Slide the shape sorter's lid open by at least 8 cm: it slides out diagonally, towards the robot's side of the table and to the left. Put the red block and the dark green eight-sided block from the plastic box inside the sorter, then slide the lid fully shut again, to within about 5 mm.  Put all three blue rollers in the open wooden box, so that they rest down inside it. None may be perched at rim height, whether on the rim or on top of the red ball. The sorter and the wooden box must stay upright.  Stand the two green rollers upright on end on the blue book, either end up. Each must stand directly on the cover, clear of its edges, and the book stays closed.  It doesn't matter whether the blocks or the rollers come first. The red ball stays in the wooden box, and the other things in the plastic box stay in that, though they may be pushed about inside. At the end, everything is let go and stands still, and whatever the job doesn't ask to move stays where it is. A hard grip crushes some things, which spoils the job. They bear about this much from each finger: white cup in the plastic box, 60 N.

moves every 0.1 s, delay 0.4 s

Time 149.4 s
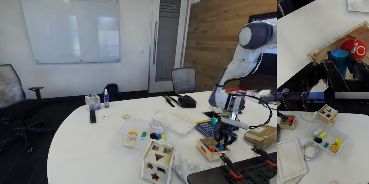C520 R631653424471586458407485534029e632490400

R500497499
R500497499
R500497499
R500497499
R500497499
R500497499
R500497499
R500498498
R500498498
R500499497
R500499497
R500499498
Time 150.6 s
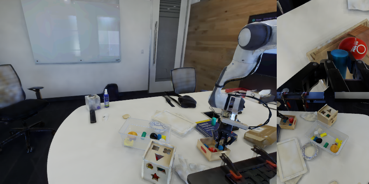C520 R630653425471586458407485534029e632491400

hold
hold
hold
hold
hold
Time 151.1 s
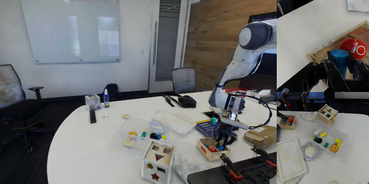C520 R630653424471586458407485534029e632491400

R501501500499500499514
R501501500499500499508
R501501500499500499508
hold
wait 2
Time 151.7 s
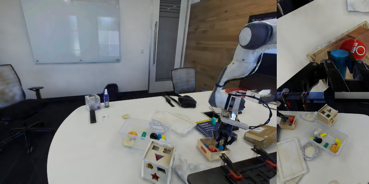C520 R630652424471586458407485534035e632490400

hold
hold
hold
hold
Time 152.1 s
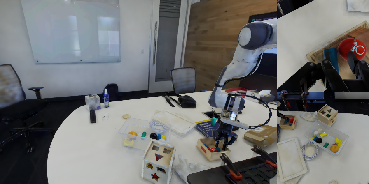C520 R630652424471586458407486534037e631490400

hold
hold
R500492498
R500484497
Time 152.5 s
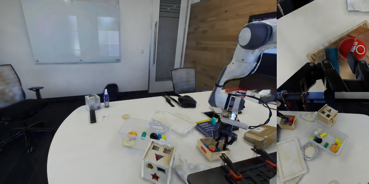C520 R631652424472586458407486534037e631490400

R487466500502499500500
R473450504505500498500
R461447506507500497500
R454451506508500497500
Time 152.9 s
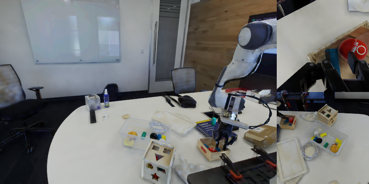C520 R631652424472586457407487534037e631489399

R455459505509500496500
R469473502508500497500
R470480503508500496500
R468483505509501496500
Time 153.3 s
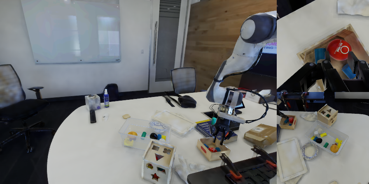C520 R622641427474588460406487533037e627483393

R462482508510501496500
R467484506508500497500
R464486507508500497500
R463488508509501497500
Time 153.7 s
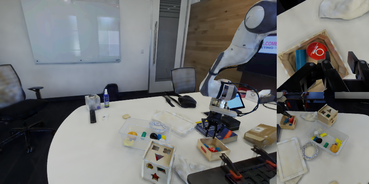C520 R611634429478591466406489531037e622476386

R460490511510501496500
R467491508508500497500
R465494509508500497508
R462496511509500497508
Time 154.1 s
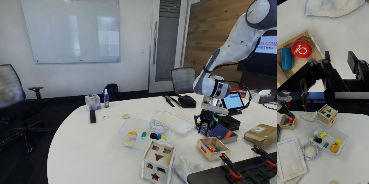C520 R600631432481594472405490531037e618474382

R457498515510500497506
R464499513508500498500
R462502514508500498500
R461505517508501497500
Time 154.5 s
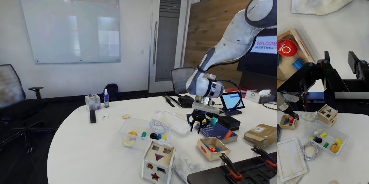C520 R589630434485597479405492530045e614473379

R457507519509501496500
R464508517507500497500
R463509517507500497500
R463509520508500496500
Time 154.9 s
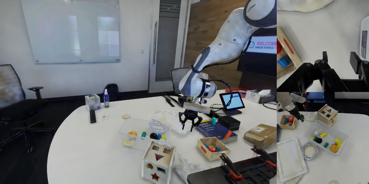C520 R578629437487598486405492529044e609474377

R459509523509500496500
R465508519508500497500
R463510519508500497500
R463512520508500496500
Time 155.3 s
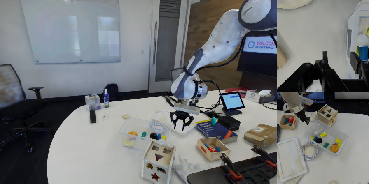C520 R566629439491599492404493529044e602477375

R459513522509500496500
R465512520508500497500
R463515519508500497500
R463518520508500496500
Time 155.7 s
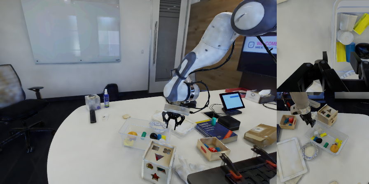C520 R554630443494600498404495528044e595481374

R459520522509500496500
R465518519508500497500
R464521519508500496500
R463523520508500496500
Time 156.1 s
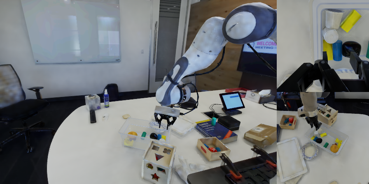C520 R543633446498600505404496528044e587486372

R461525521508500496500
R467523517507500497500
R471523516506500496500
R475520514505500496500
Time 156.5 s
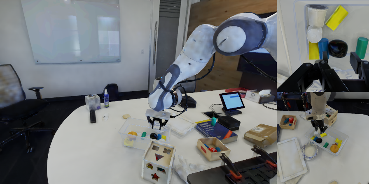C520 R533636449501599512404497528044e579494369

R478518514504500497500
R480516512503500497500
R484515510502500498500
R488513509502500498500
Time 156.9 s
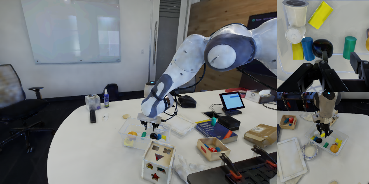C520 R523641452504598519404498528044e573503367

R490512508
R492511507501499498500
R492511506501499498500
R492510505
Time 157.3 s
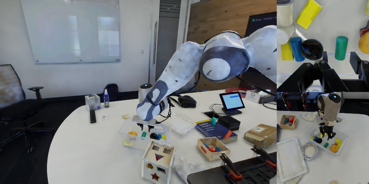C520 R517644454505597523404499528044e569509366

R494510504
R496508503
R499507502
R501506502
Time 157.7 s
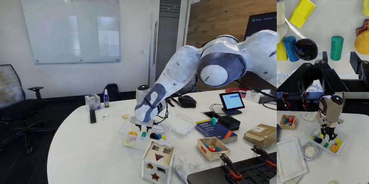C520 R515645456506597524404499527044e568512366

R501506501
R502506501
R501505501
R501504501
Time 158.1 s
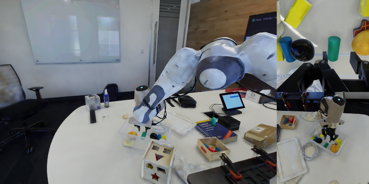C520 R513646456506597525404499527044e568514366

R500502501
hold
hold
hold
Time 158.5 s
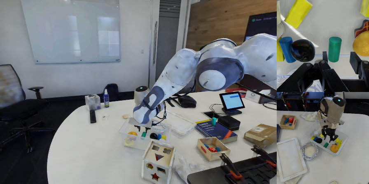C520 R514647456507597524404500527044e567515366

hold
hold
hold
hold
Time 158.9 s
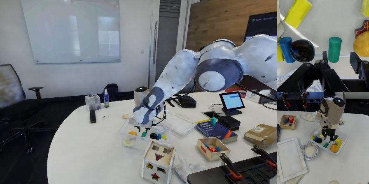C520 R514648457507597524404500527044e567516366

hold
R500512502
R500522505
R499522506501500500500
R499526507
R497525507
R496522507
R496520507
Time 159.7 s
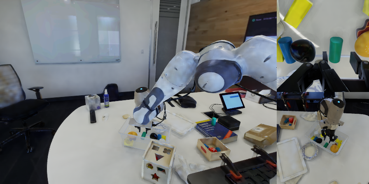C520 R515651457508597524404501527044e567518367

R496517506
R495515505
R495513504
R495512504501500503500
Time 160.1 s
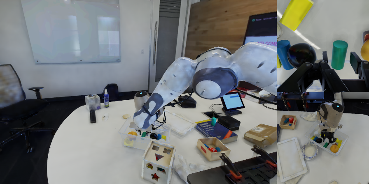C520 R516657459509597524404502527044e567523369

R495512504501500503500
R496512504501500503500
R496511504501500503500
R495508503501500503500
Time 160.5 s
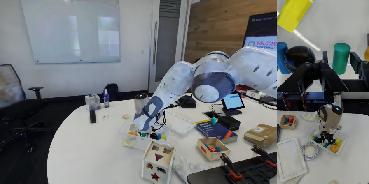C520 R516660459510597524404503527044e567526370

R495506502501500503500
R494504502501500503500
R494503501501500503500
R495503501501500503500
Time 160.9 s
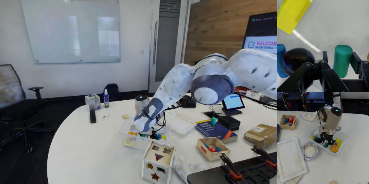C520 R517662460509597524404503527044e567528371

R496503501
R498502500
hold
hold
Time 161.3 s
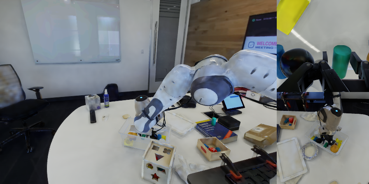C520 R516663460508597525404501527044e567529371

hold
hold
hold
R500500500500499500460
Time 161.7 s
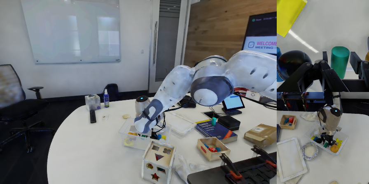C520 R515664460507597525404500527044e567530371

R500500500500499500460
R500500500500499500460
R501500500500499500468
R501500500500499499472
R501500500500499499472
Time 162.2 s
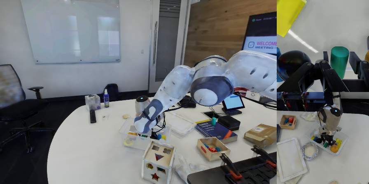C520 R515663461507597525404499527032e567530371

R501500500499499499472
hold
hold
hold
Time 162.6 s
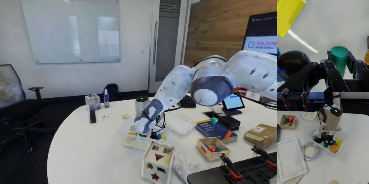C520 R515663461507597525404499527029e567530371

hold
R501492495
R501484491
R501462490
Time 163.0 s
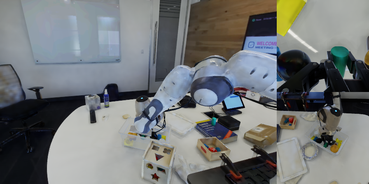C520 R515663461507597525404500526029e567529371

R502440487
R512427487497498497490
R523422487495495494490
R538430489491490489490
R549440491489487485490
R555449493487484484490
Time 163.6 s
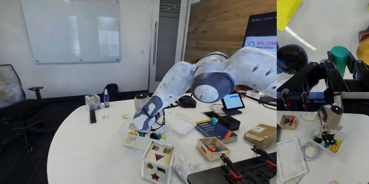C520 R512654461505597525403498525029e568522370

R555454496487483484490
R554456498487482484490
R553457498487482484490
R552459498487482484490
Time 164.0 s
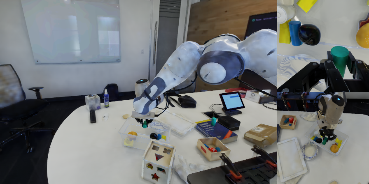C520 R520636461513598517401511513029e572508370

R551461499487482484490
R551467502487482484490
R551471504487481483490
R536480504492487488490
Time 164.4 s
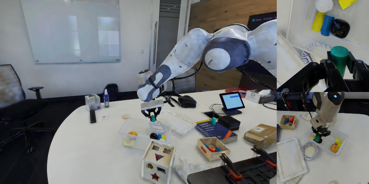C520 R535625462526596507404527491029e577501372

R537485506492487488490
R540487506491486487490
R533489505494489489490
R537493508493488489490
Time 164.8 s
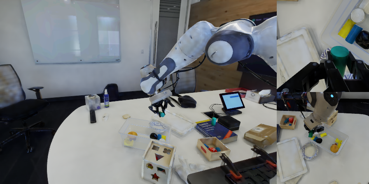C520 R548617463540592500412538470029e580498374

R541496509492486487490
R535498508494489489490
R539501510494488488490
R542503510493487487490
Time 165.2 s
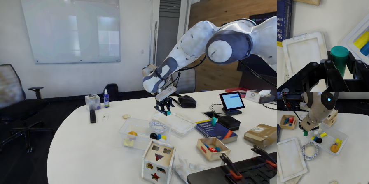C520 R558615464548588498421542456029e581498376

R537503509494488488490
R541504510493487487490
R544503510493486486490
R538501509494488488490
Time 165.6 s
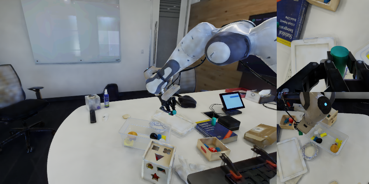C520 R568616466557582497432545442029e582499378

R541502508493488488490
R545502508492486487490
R539500507494488488490
R542501507494487488490
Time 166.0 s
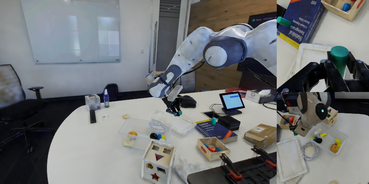C520 R579618468566575498446546429029e582502380

R545502508493486487490
R538501507494488489490
R541504509494486489490
R543505511493484489490
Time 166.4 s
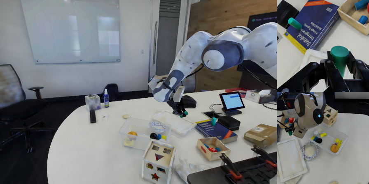C520 R590620470574568500460543419029e582504382

R536504510495486491490
R539506509494486490490
R541507510493485489490
R535506509494487491490
